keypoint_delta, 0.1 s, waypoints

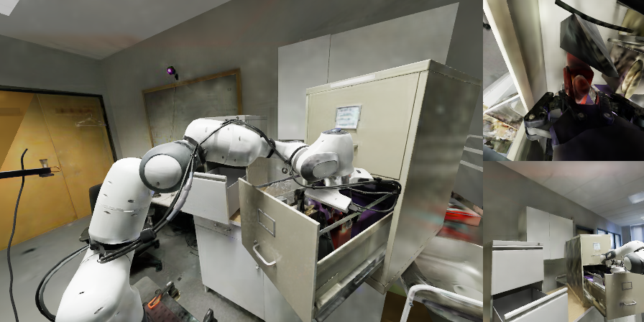R 348 373 526, 22 97 14, -51 -1 86, 54. Camera 639, -1 24 97, 100 5 0

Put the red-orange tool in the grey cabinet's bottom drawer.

R502498500484501526517501472
